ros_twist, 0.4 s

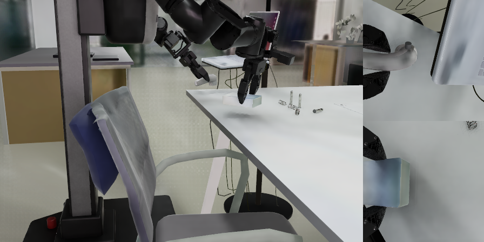R 416 -51 56, -12 21 -97, -68 -73 -7, 75. L 379 445 65, 66 -5 -75, 17 -96 21, 34. Camera -51 -1402 333, 16 96 -24, 99 -16 0

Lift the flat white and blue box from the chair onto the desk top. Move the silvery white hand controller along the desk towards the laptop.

right_twist: {linear: {x: 0.014, y: 0.020, z: -0.095}, angular: {x: 0.00, y: 0.00, z: 0.01}}
right_gripper: {position: 0.040}
left_twist: {linear: {x: 0.011, y: 0.025, z: -0.073}, angular: {x: 0.00, y: 0.00, z: 0.00}}
left_gripper: {position: 0.000}
